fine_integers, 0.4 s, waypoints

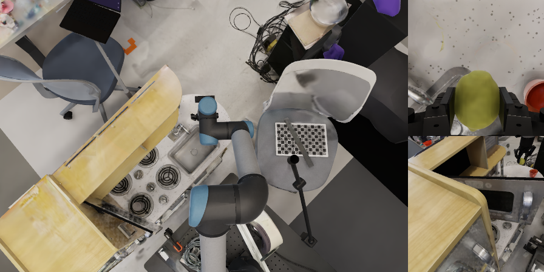R 641 -358 142, 10 0 -99, -64 -77 -6, 35. Camera 363 -111 1483, 16 -14 -98, -69 -73 -1
64094,-35844,14164,-29192,10645,-1529,3511

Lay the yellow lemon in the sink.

59876,-27379,2574,-27830,13093,778,17
